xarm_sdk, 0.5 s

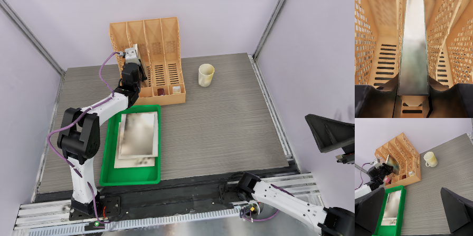R 87 -359 479, 100 6 -5, 2 -85 -52, 89. L 591 98 151, 98 -2 -22, 1 -99 11, 21. Camera -49 -38 826, 46 -3 -89, -10 -99 -2
right.set_servo_cartesian([86.9, -359.3, 479.4, -95.5, -58.5, -82.1])
right.set_gripper_position(850)
left.set_servo_cartesian([590.9, 97.6, 151.4, 153.5, -75.7, 26.2])
left.set_gripper_position(203)

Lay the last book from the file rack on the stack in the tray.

right.set_servo_cartesian([87.0, -359.3, 479.6, -95.4, -58.5, -82.2])
left.set_servo_cartesian([577.4, 82.1, 298.6, 187.2, -86.7, -6.1])
left.set_gripper_position(0)
